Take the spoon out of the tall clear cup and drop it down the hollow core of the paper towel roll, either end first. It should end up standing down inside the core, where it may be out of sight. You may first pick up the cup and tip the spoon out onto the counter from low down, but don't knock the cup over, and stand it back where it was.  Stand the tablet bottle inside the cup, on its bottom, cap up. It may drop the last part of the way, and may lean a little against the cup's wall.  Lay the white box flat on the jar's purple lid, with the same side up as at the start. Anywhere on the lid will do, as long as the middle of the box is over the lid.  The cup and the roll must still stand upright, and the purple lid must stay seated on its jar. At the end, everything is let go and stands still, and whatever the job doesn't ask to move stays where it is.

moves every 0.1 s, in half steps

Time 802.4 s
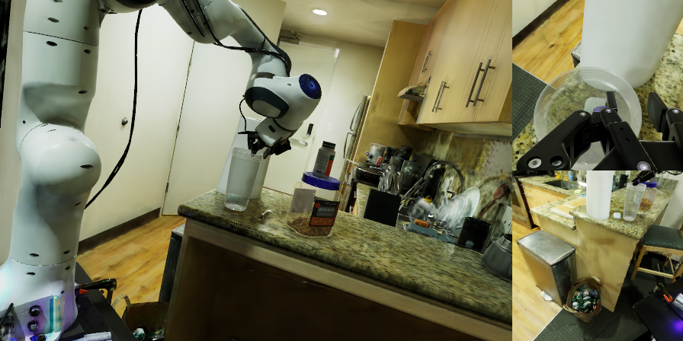C510 R512539528480566573597501526036e431460416

hold
hold
hold
hold
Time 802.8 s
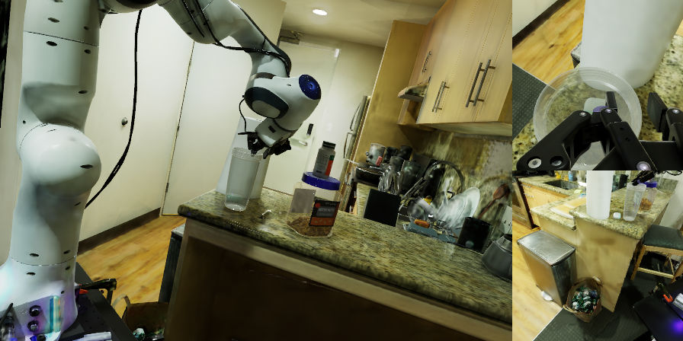C510 R512540528480565573597501526036e431460416

hold
hold
hold
hold
hold
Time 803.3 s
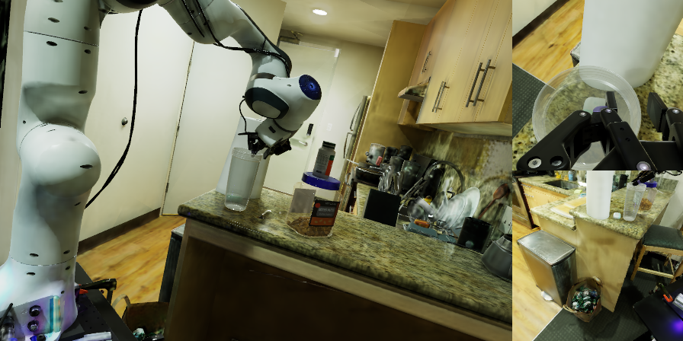C510 R512540528480565573597500526036e431460416

hold
R499488502
R499478502
R513456493499504502500
R521436486499506504500
R540436464496512505500
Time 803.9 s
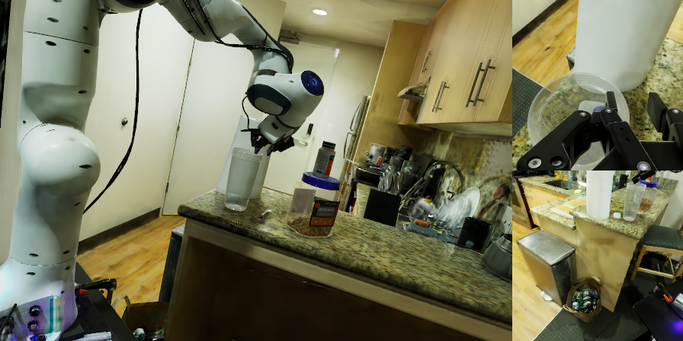C510 R514536528482565574597499525036e431460416

R550446447493516508500
R543464444491514508500
R538496439493516508500
R535524435493518508500
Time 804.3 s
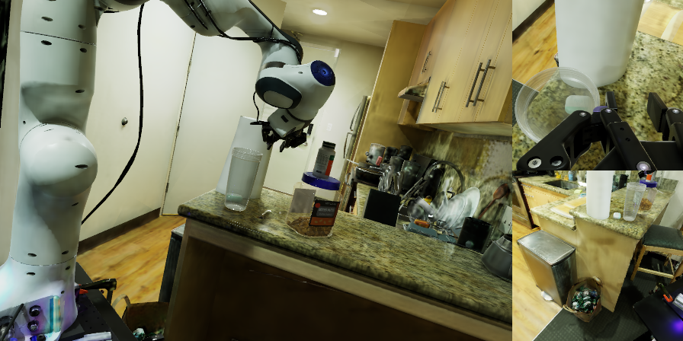C510 R523531521488565575599501515036e431459414

R527536439493518508500
R518556443494522506500
R509568450497524503500
R499572458499522502500
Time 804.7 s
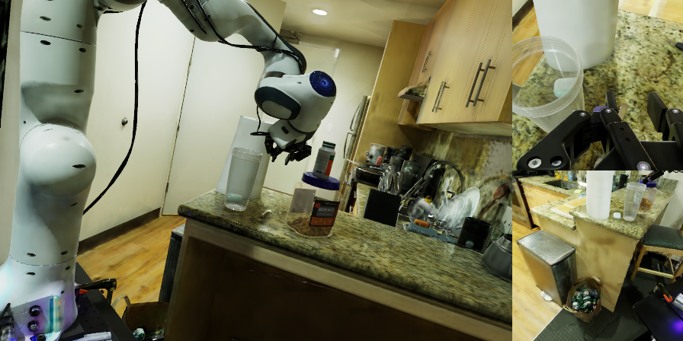C510 R528538514494566575600503506036e431459413

R489578461500522500500
R482580463501520498500
R477578466501520496500
R476550478501512496500
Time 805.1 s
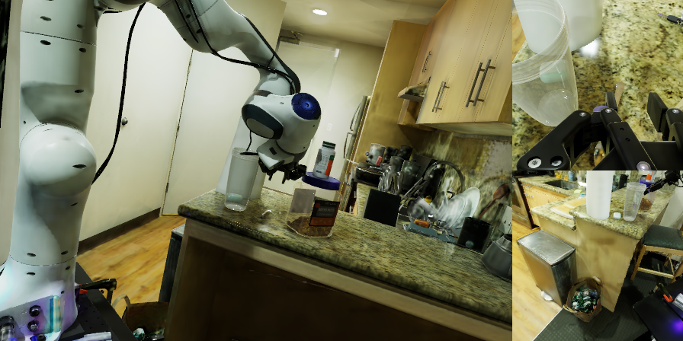C510 R529553509503566575600503494036e431459413

R476542482501510496500
R479532485501510496500
R481532488501510496500
R481530488501508496500
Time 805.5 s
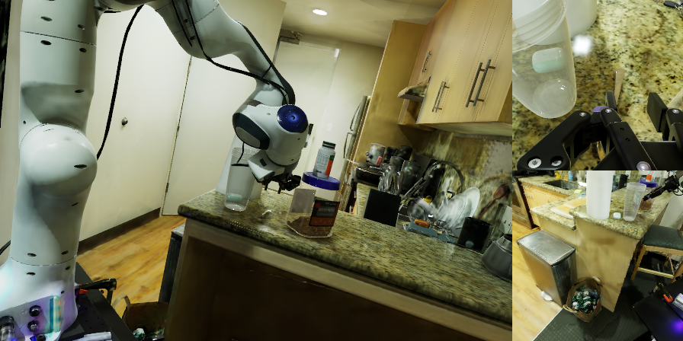C510 R528559507507565576599502489036e431459414

R482526490501506496500
R485520493501506496500
R487516496
R488514498499504497500
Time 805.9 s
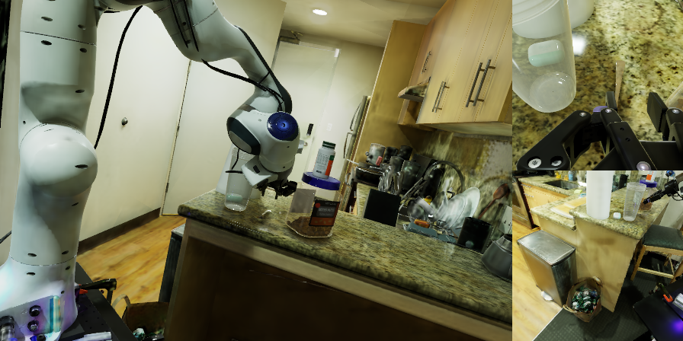C510 R526564505511564576599501485036e431459414

R488514498
R490516499501504498500
R490514499
R492510500
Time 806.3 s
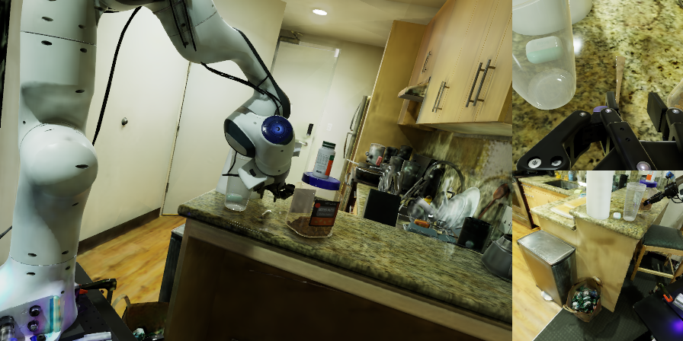C510 R526566504513564576599501483036e431459414

R493506502
R495502503
R494500505
R495500503
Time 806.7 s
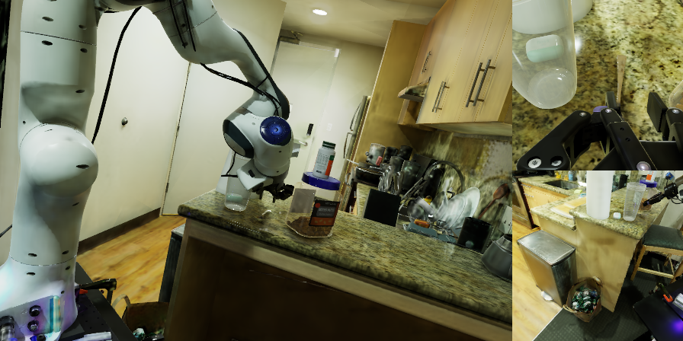C510 R525566504513564576599500483036e431459414

hold
hold
hold
hold
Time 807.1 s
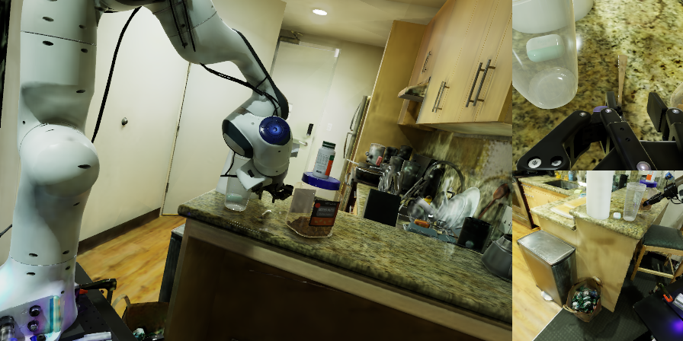C510 R525567505513564575599500483036e431459414

hold
hold
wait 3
R499506510500500500494
R502514521500498500494
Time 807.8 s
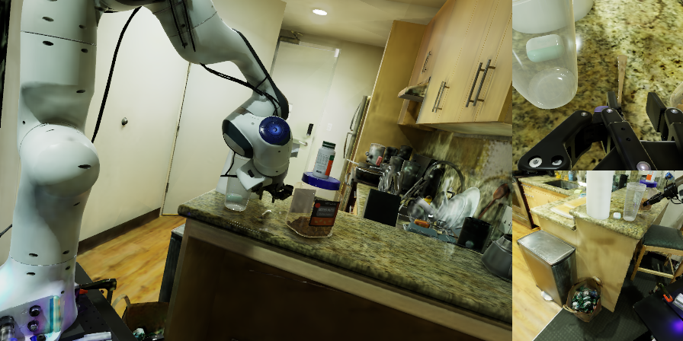C510 R525566505513564576599500483032e431459414

R506532542500498500495
R511548552498496499500
R516552555
R522554551
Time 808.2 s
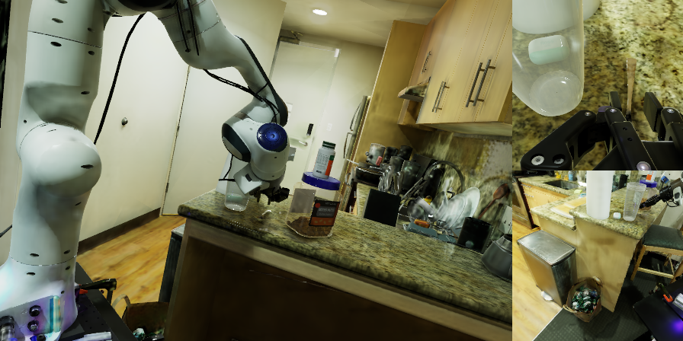C510 R523571510512564576599500485029e434460418

R524550545
R524544539
R523538532
R521528527
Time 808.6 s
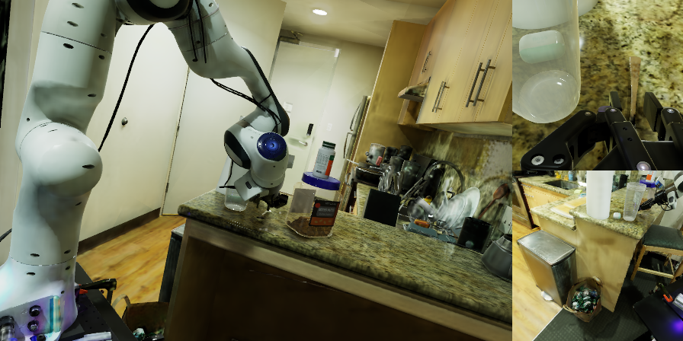C510 R524576514511564576599500485029e438462422

R518524522
R517522520
R515524519
R516524517
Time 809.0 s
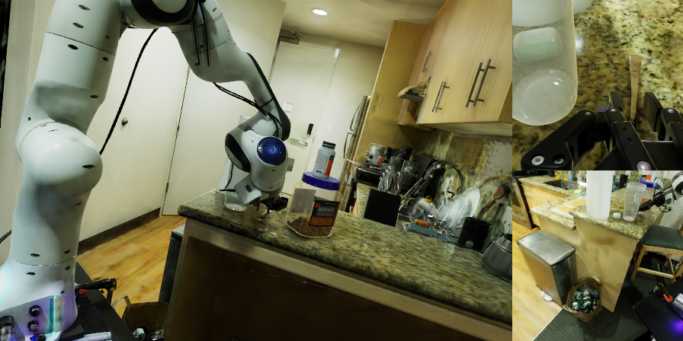C510 R525579515511564576599500485029e440463424

R514524517
R514522517
R514518515
R512512514
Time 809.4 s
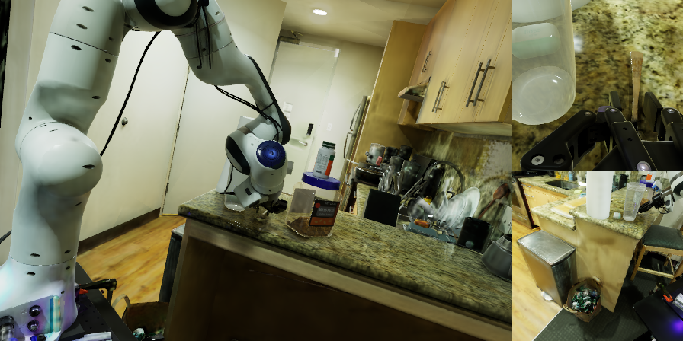C510 R525581515511564576599500485029e442464425

R512510514500500500472
R513508512500500500472
R513506512500500500475
R511506512500500500485
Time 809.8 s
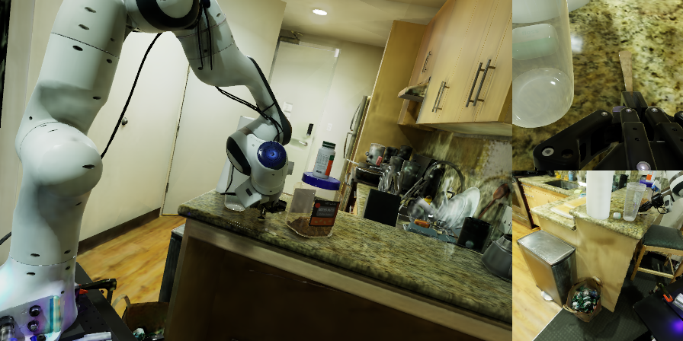C510 R526581516511564576599500486005e442464426

R508506507500500500495
R506506502
R503506497
R502506494
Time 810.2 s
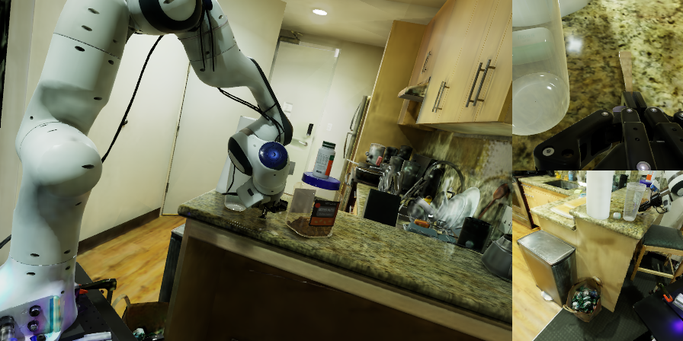C510 R527581518511564576599500486005e443465426

R500506494
R498506493
R497506495
R497506495
R497506495
R497506495
R497506497
R497506497
R497506497
R497506497
R497506497
R495506496
R495506496
R495506496
R495506496
R495506496
R494494492
R493482487
R493454477499498497496
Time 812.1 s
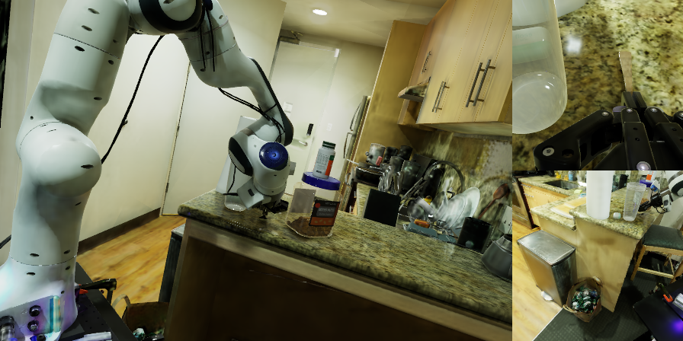C510 R528581517512564576599499485005e443464426

R490426465497496495496
R487398462497488484496
R484374464499482477496
R482364469499476468496
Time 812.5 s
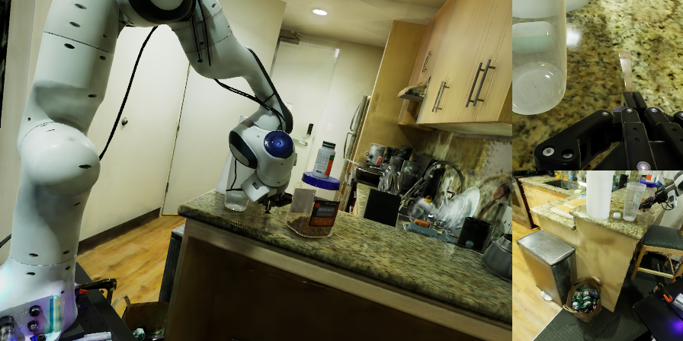C510 R528575513512566574599492491005e440463422

R481364475499472464496
R481372481497468461496
R483378486496466459496
R487384494496464459496
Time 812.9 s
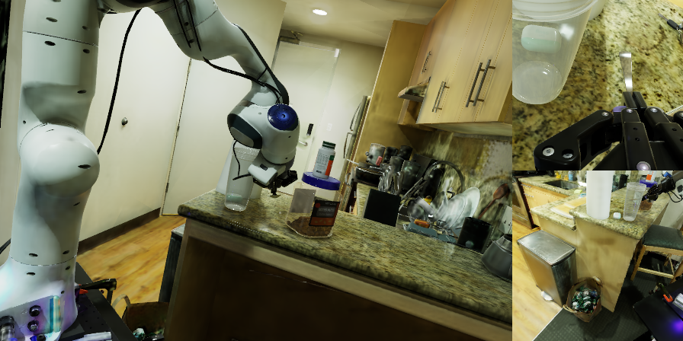C510 R529559510514566574595471508005e431459415

R490386499496462459496
R492386506498460460496
R496384513498460460496
R498384518498460460496
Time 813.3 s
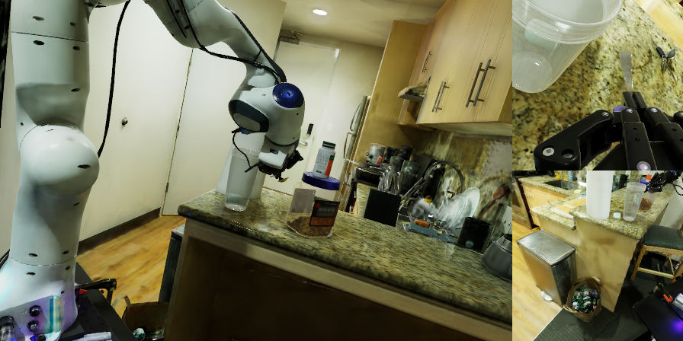C510 R529549510515566574586454524005e426458411

R499386523496460459496
R498388527495460461496
R497388529494460460496
R494390532494460460496
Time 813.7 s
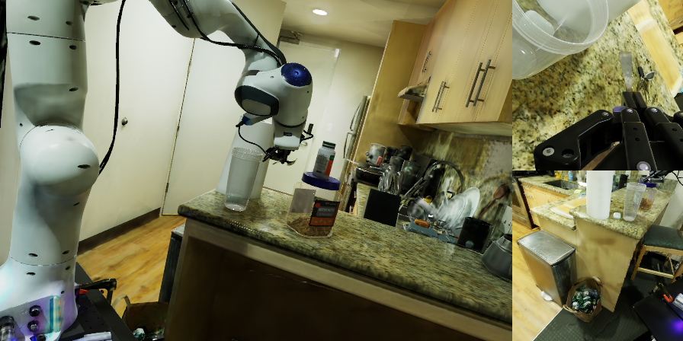C510 R530537513514566574568440541005e424458410

R491390535494460460496
R488392538494460460496
R486392539493460462496
R483394541493460462496
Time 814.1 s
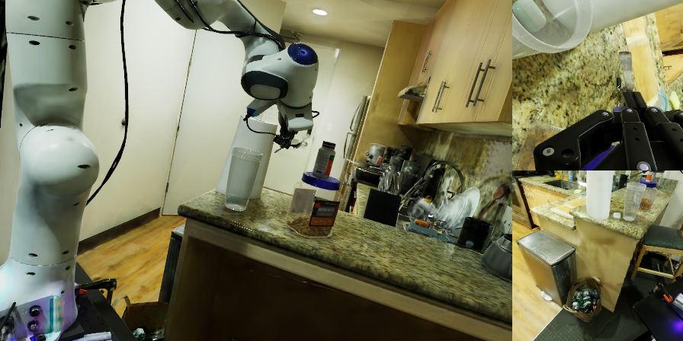C510 R531526518514567573546430555005e424458410

R481396542491460462496
R478398543491458462496
R476400545491458462496
R475404547489458461496
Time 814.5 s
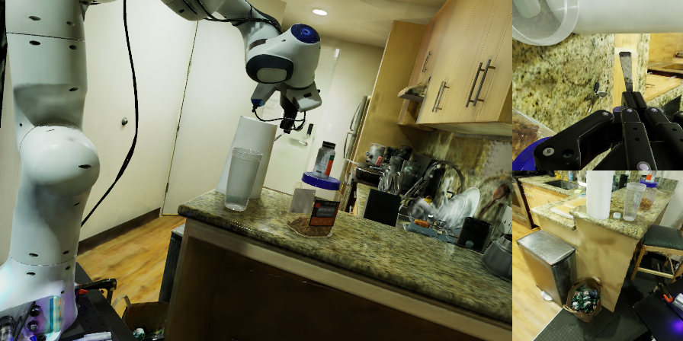C510 R529513524513568572516427566005e424458411

R475406547489460461496
R474410549489460461496
R472412548489460461496
R471416547489460461496
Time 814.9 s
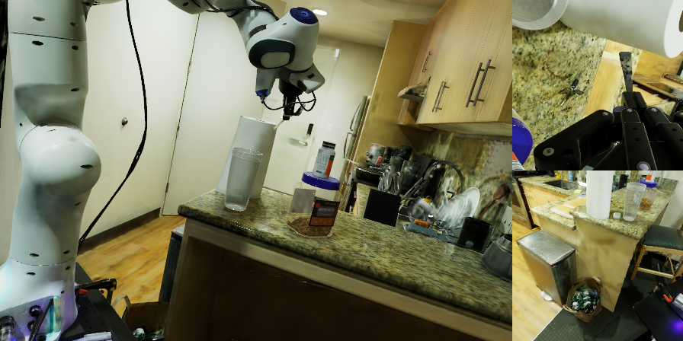C510 R527505530512569571492429570005e424458412

R469416547487460460496
R464418548487460460496
R462420547487460460496
R462424547487460460496
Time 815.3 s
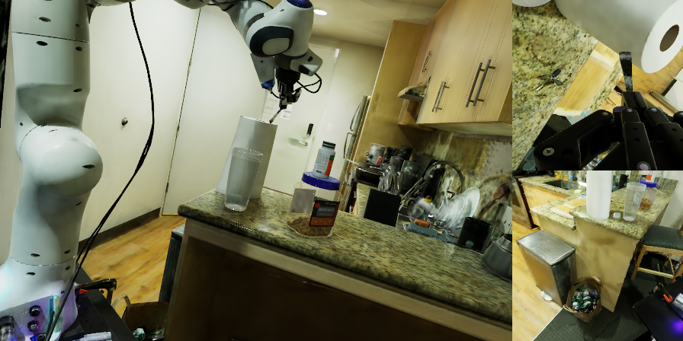C510 R522497537513572569462440570005e425459414

R460428546487460460496
R460432548487460460496
R458434548487460460496
R457438550487460460496
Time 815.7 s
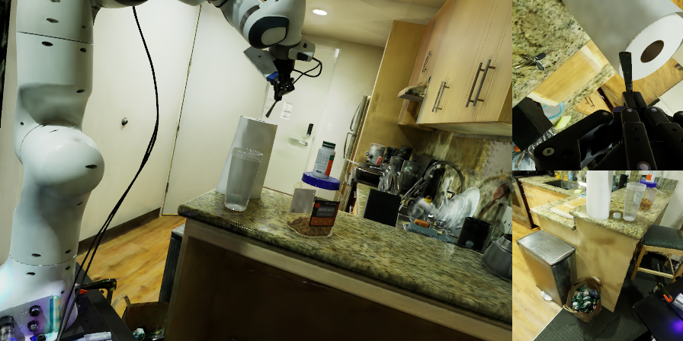C510 R517492545513573567438454563005e426459416

R457440550485460460496
R457446551485460460496
R456448553485460460496
R458454554487462460496
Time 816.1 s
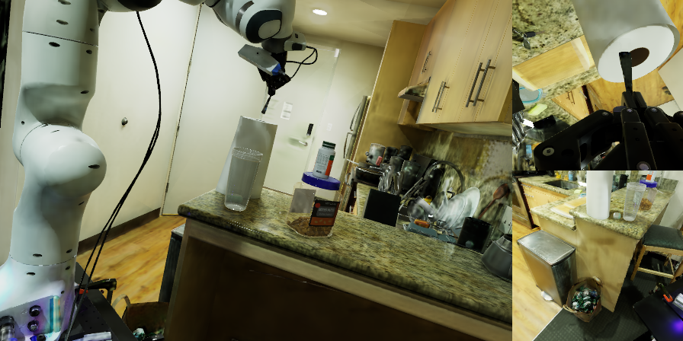C510 R511489553514576564419472551005e428460419

R461460551489466463496
R469462539491474470496
R477464535493478475496
R481462528495480477496
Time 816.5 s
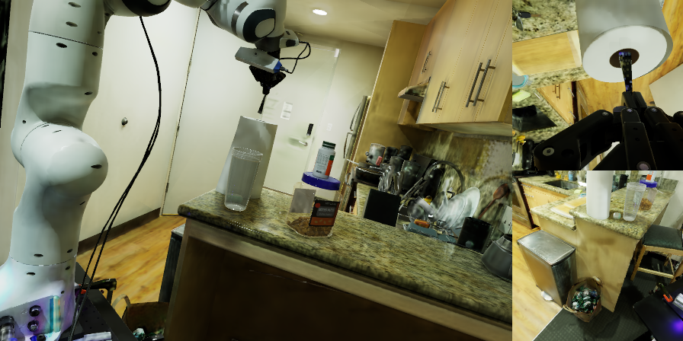C510 R507489559516577562410486540005e429460422

R483462526496484480496
R483462522497486482496
R483462522497488482496
R484460516498490485496
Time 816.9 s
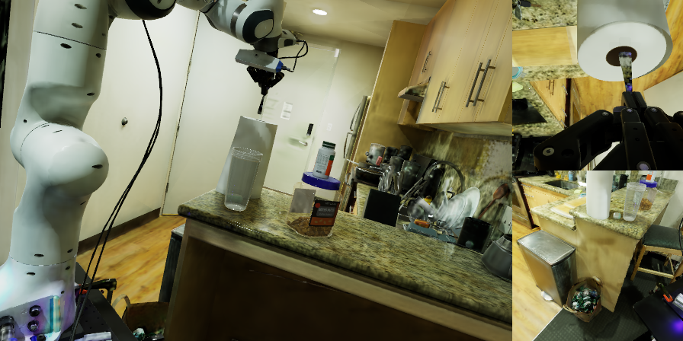C510 R506490561516577561406492534005e430461424

R484460516500492485496
R484462516500492485496
R484462516500492485496
R488460513502494488496
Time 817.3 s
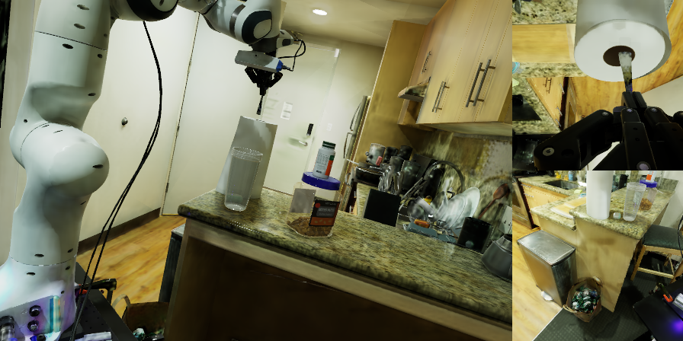C510 R505491563516578560405497530005e430461425

R490458512503496490496
R493456508502498492496
R494456506502500492496
R492458506502500492496
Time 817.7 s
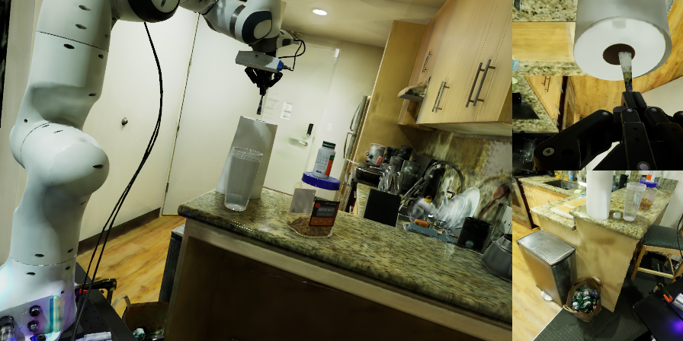C510 R505490564517578560404498529005e431461425

R491458503502500492496
R491464503
R492476498
R497488495
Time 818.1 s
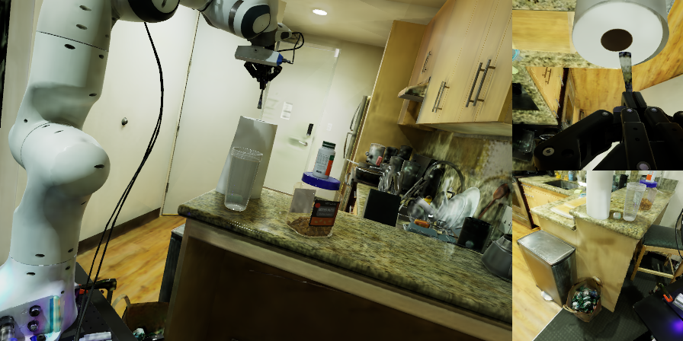C510 R504485566519576562404501528005e430461425

R499498491
R499502491
R499504491
R496504492
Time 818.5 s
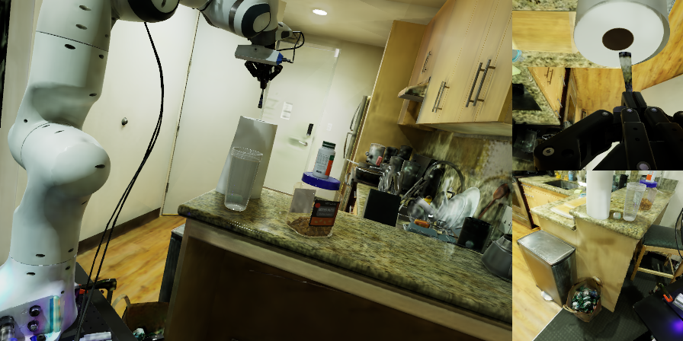C510 R504485565519576562404501529005e430461425

R495504494
R497504497
R497504497
R499504497
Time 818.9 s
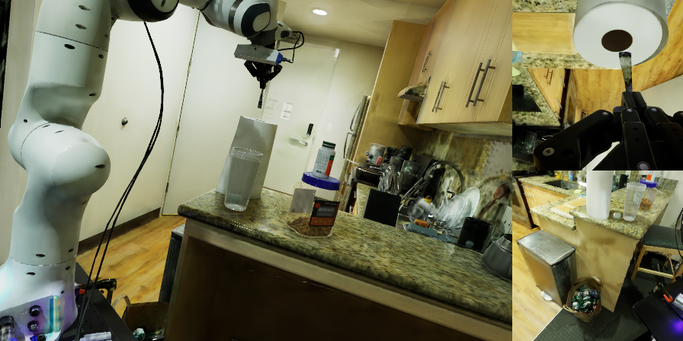C510 R504485565519577561404500529005e430461425

R499502497
hold
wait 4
R506506508
R510510514
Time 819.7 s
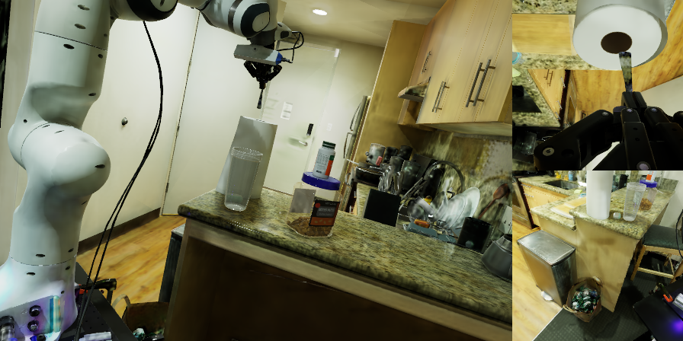C510 R503485564519577561404500529005e430461425

R517522526
R525534539
R527546542
R525550541
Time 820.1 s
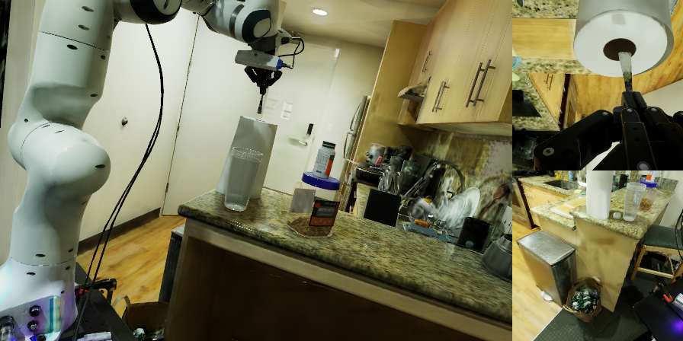C510 R505491566518578560404500529005e431462427

R520558536
R515560526
R509548519
R506540514
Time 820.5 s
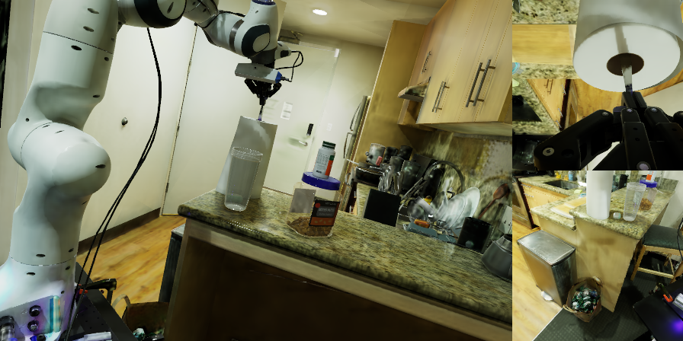C510 R507500568519578559405500530005e433463428

R504532514
R504530514505498497496
R505526512505496497496
R505522512505496497496
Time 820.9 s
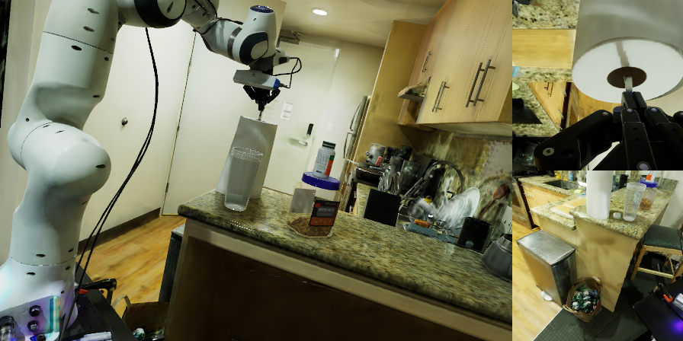C510 R507504568519578559405500531005e433463428

R503516511505496497496
R502514513505496497496
R502514513505496497496
R502516513505496497496
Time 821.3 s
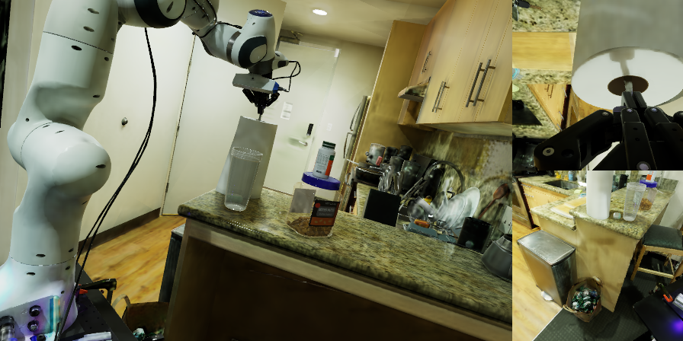C510 R507507568519578559405500531005e433463428

R502510513505496497496
R502506513507496498540
R502500513507496498540
R502498513506496500540
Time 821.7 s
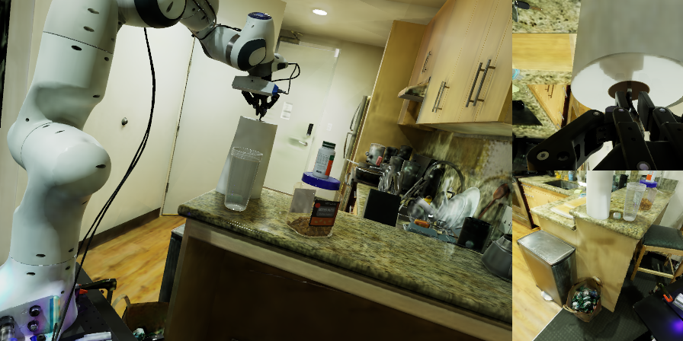C510 R507509568520578559405501531017e433463428

R502498513504496499540
R502496513504496499540
R502498513504496499531
R501500511504498501521
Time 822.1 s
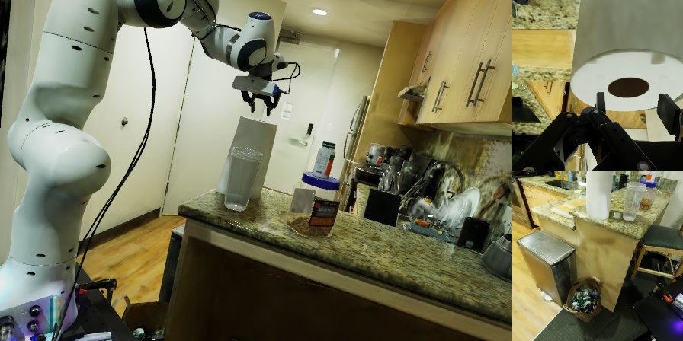C510 R507508569519577560405501530054e433463428

R501502509502498501512
R503502505
R501502503
R501498503
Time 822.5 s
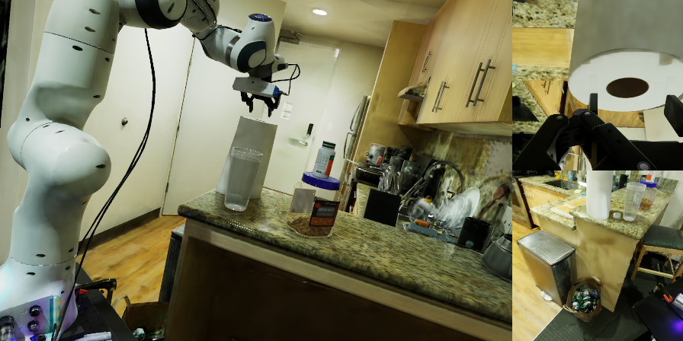C510 R507508570519577561404500529067e433463429

hold
R502496501
R504496499
R504498499
hold
